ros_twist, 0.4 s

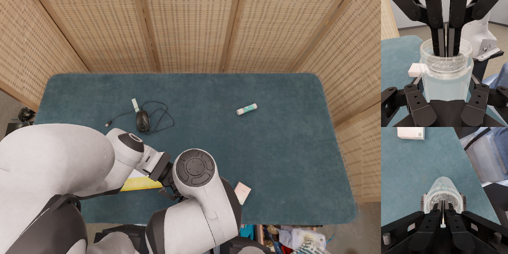R 241 -9 194, -1 1 -100, -91 41 1, 2. L 242 -6 133, -38 -86 -35, -91 41 0, 64. Camera 173 -8 883, 37 3 -93, 10 -100 0

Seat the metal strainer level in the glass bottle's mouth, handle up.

right_twist: {linear: {x: -0.001, y: 0.000, z: 0.001}, angular: {x: 0.00, y: 0.00, z: 0.00}}
right_gripper: {position: 0.016}
left_twist: {linear: {x: 0.000, y: 0.000, z: 0.000}, angular: {x: 0.00, y: 0.00, z: 0.00}}
left_gripper: {position: 0.024}
